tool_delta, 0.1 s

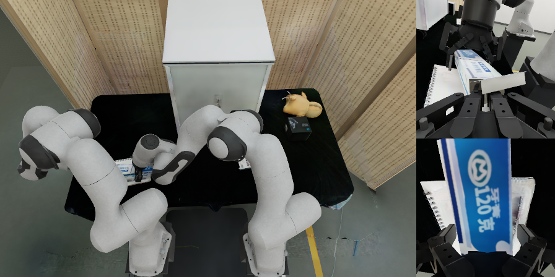R -349 1136 502, -40 92 4, 14 10 -98, 85. L -469 1078 477, 92 37 -12, -4 -20 -98, 5. Camera 1182, 1 86 52, 100 -1 0

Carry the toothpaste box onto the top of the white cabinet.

R493500504479501499499 L467495499496497501499
